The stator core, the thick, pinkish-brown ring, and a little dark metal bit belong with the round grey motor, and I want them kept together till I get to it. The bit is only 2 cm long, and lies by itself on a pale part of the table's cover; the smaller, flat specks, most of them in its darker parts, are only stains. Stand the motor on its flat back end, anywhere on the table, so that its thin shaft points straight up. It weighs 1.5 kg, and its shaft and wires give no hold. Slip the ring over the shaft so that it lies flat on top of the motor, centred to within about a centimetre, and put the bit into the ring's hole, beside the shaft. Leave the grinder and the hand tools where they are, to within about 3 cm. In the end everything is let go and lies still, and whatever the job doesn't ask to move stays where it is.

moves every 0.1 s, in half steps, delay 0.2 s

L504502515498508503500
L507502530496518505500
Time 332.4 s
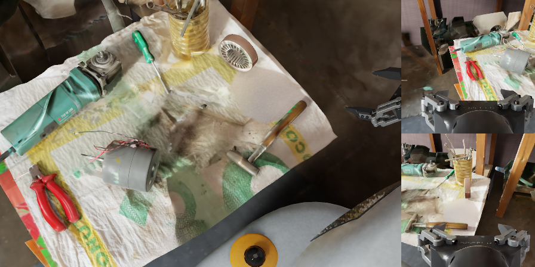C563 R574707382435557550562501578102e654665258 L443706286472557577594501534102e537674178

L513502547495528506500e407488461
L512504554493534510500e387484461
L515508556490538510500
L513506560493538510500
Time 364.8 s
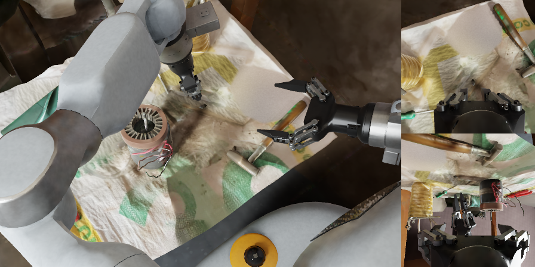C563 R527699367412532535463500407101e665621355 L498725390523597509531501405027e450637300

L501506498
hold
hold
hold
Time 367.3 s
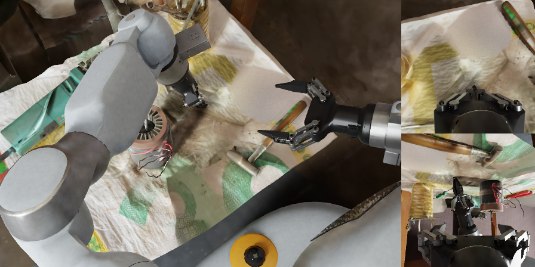C563 R527699367412532535463500407101e665621355 L501740391534593512536499407008e453648298

L494504498
L495504496
L497502498
L497502498
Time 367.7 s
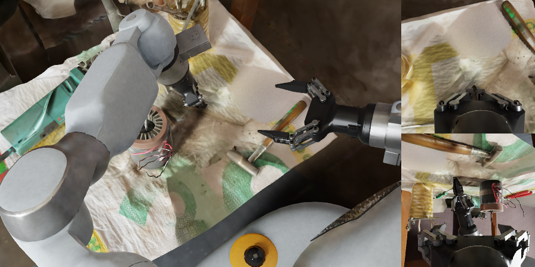C563 R527699367412532535463500407101e665621355 L501740391533593513536500407008e453648298

L497502498
L497502498
L497502498
L497502498
L497502498
L497502498
L497502498
L498502499
L497486498499502502493
L495468496498502503493
L497436498498506506493
L500410497501512508493
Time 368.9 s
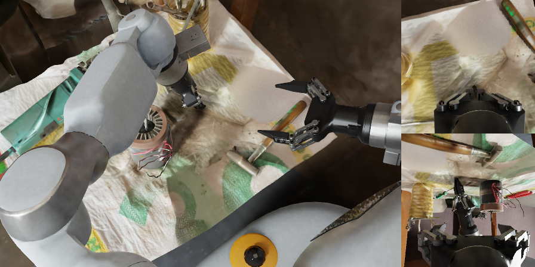C563 R527699367412532535463500407101e665621355 L499739390532594511536499407008e451645298

L489394492500516513493
L479388482498518516493
L464392471498520519493
L453400463498520519493
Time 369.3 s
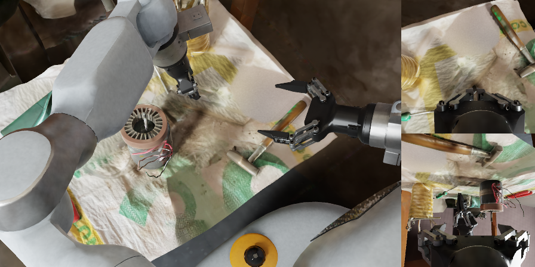C563 R527699367412532535463500407101e665621355 L496721387524597506527500404008e448634298

L453428460498518516493
L457448461500516513493e478426476
L459460457499514512493e480428473
L471470476498510509493
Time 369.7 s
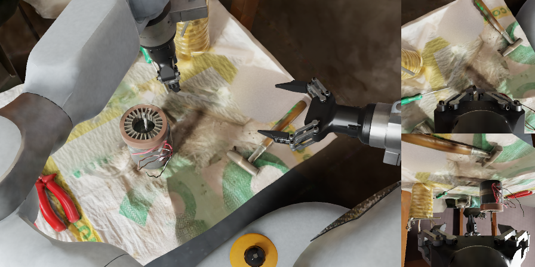C563 R527699367412532535463500407101e665621355 L486707379514599503516501401008e443620295

L476480475498510506493
L472486467498510506493
L467484468500508507493e491452476
L476486472500508507493e496448482
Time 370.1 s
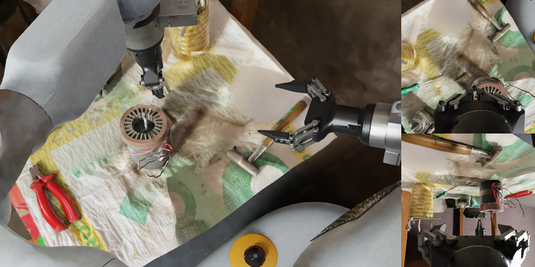C563 R527699367412532535463500407101e665621355 L478703373507600501510500401008e441611291

L485488484498506506493
L491492486499506502493
L492494487
L490494487500504503493e503466492
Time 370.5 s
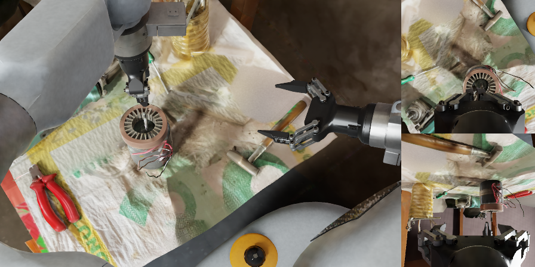C563 R527699367412532535463500407101e665621355 L473701369504600500506500400008e440604287

L494494491e508462499
L496494492499504504493
L499496492
L500496493500504500493
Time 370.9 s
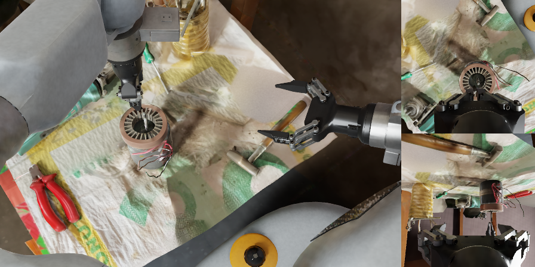C563 R527699367412532535463500407101e665621355 L470701367502600500505500400008e439601285

L498494493e505476496
L499494494500504500493e507472500
L500494497
L510496500
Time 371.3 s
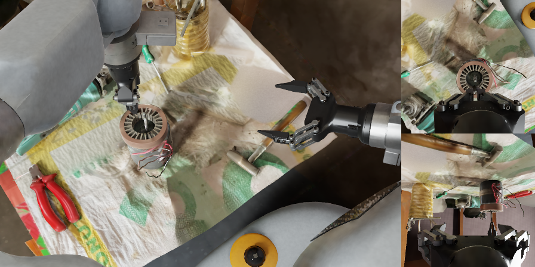C563 R527699367412532535463500407101e665621355 L468701365501600499504499400008e439598285

L512496501
L512496501
L510496503
L508496503
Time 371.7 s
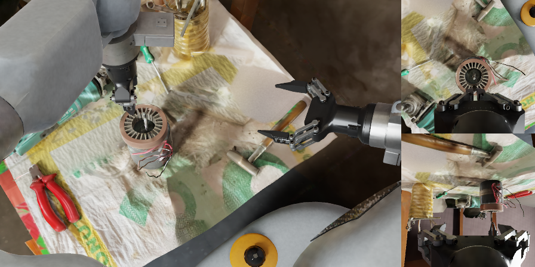C563 R527699367412532535463500407101e665621355 L468701365501600499504499400008e440597285

L506498502
L503498502
hold
hold
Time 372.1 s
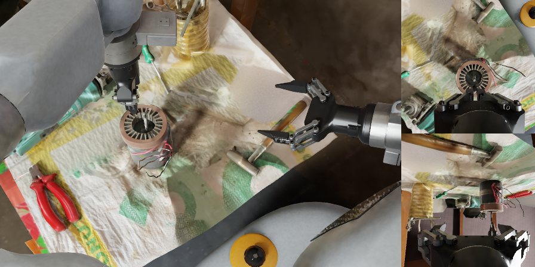C563 R527699367412532535463500407101e665621355 L469701365501600499503499400008e440597285

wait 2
L500514500
L500528497
L499542494
L496544495
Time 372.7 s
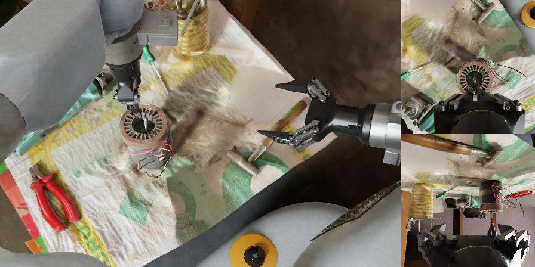C563 R527699367412532535463500407101e665621355 L469703366502600500503500400008e440598285

L496538495
L497532498
L497526498
L497522498
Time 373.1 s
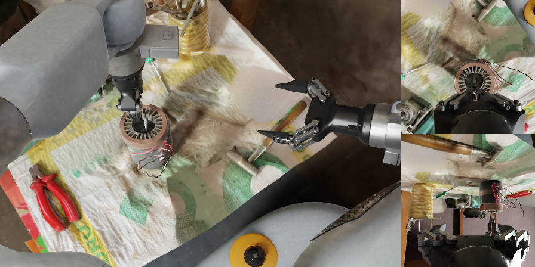C563 R527699367412532535463500407101e665621355 L469709365502600500503500400008e440601286

L495518496
L497516498
L497516498
L497516498
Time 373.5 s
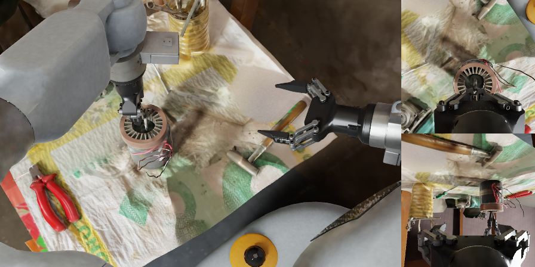C563 R527699367412532535463500407101e665621355 L469712365502600500503500400008e440603287

L495516496
L497512498
L496508499
L496504499
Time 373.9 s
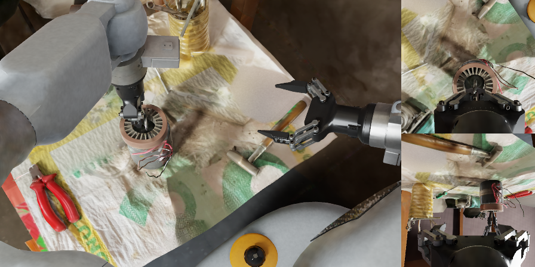C563 R527699367412532535463500407101e665621355 L470715365502600500503499400008e440604287

L496504499
L497504498
L497504498
L497504498
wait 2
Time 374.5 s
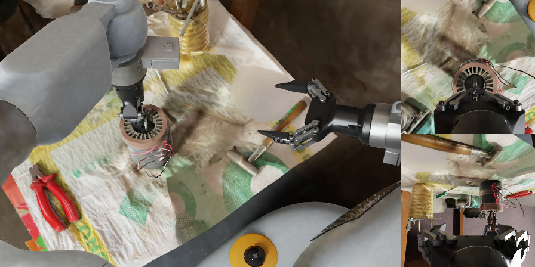C563 R527699367412532535463500407101e665621355 L469715365501600499503499400008e440604288

hold
hold
L500500500500500500514
L500500500500500500506
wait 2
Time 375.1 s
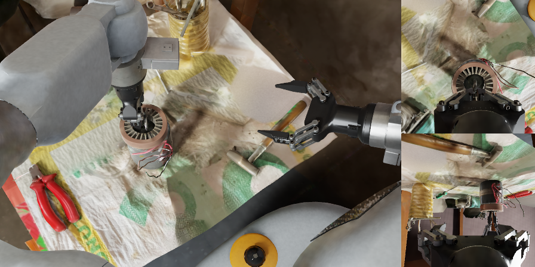C563 R527699367412532535463500407101e665621355 L469715365501600499503499400015e440604288

hold
hold
L500482500
L500466500
L497436500
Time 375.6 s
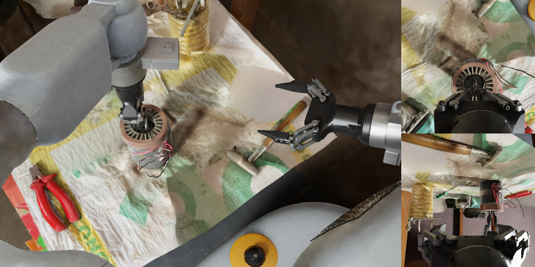C563 R527699367412532535463500407101e665621355 L469715365501600499503499400014e440603287

L498416499
L491400496502500501519
L487396490502500501519
L485408486503500500526
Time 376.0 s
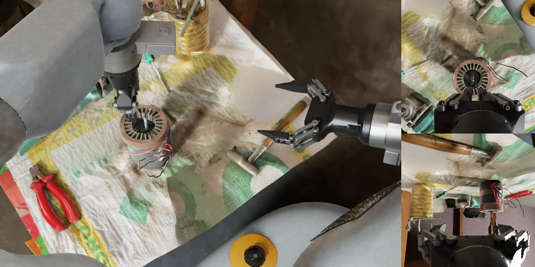C563 R527699367412532535463500407101e665621355 L467700364501600499503499400018e439597283

L485424486503502500517
L492458491500502500510
L501484498e505482496
L504496501e506488502
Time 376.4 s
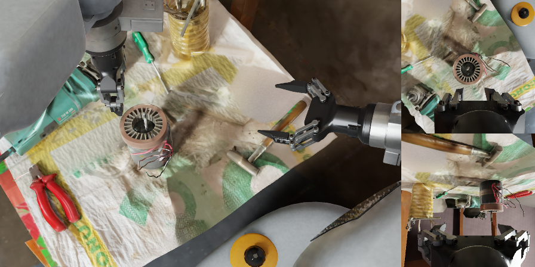C563 R527699367412532535463500407101e665621355 L464686361500600500503500400044e439590278

L502496501
hold
hold
hold
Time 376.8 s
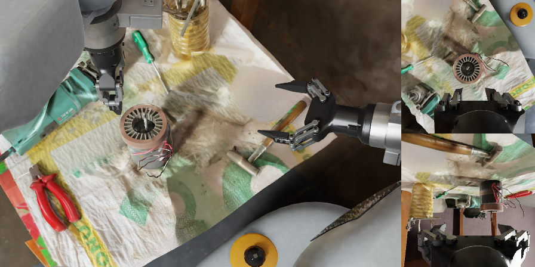C563 R527699367412532535463500407101e665621355 L464686361500600499503499400044e439588278

hold
hold
hold
hold
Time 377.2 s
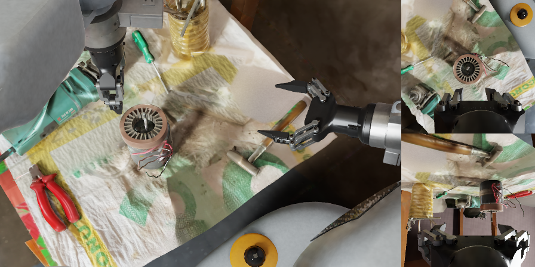C563 R527699367412532535463500407101e665621355 L465686361500600499503499400044e439588278

hold
hold
hold
hold
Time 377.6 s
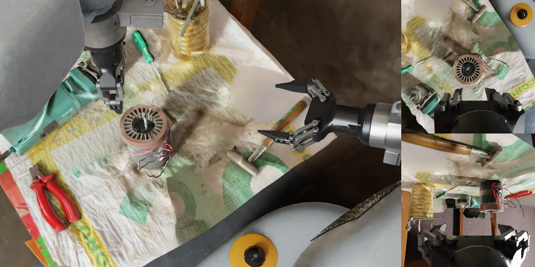C563 R527699367412532535463500407101e665621355 L465686361501600499503499400044e439588278

hold
hold
hold
hold
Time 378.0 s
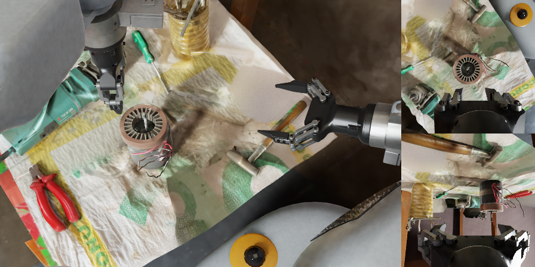C563 R527699367412532535463500407101e665621355 L465686361501600499503499400044e439588278

done
